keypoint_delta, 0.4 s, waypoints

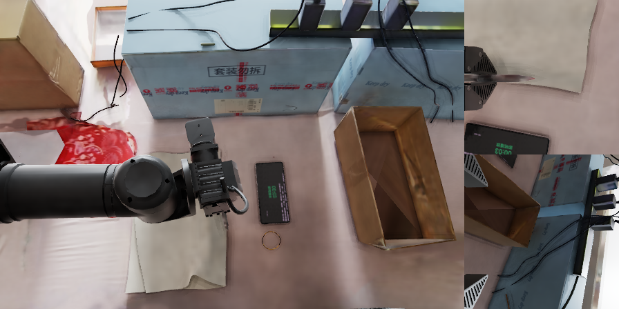R 480 486 134, -35 58 74, 91 1 42, 108. L -25 692 157, 0 100 0, 98 0 21, 10. Camera 762, 0 93 36, 100 0 0

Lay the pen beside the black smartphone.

L661506533489501495507501505
